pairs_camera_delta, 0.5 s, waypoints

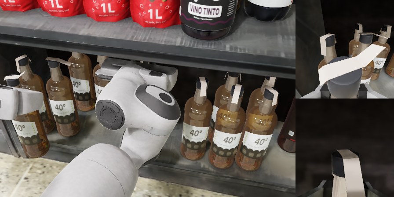R -8 -99 868, 25 -47 85, 97 17 -19, 29. L -327 -18 767, 22 -14 97, 97 17 -20, 29. Camera 719, 0 -76 -65

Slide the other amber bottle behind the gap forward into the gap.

R: position x=+18 y=+40 z=-47 rotation rx=-0.1 ry=+3.4 rz=+2.8 grip=-29 | L: position x=+0 y=+0 z=+0 grip=-29
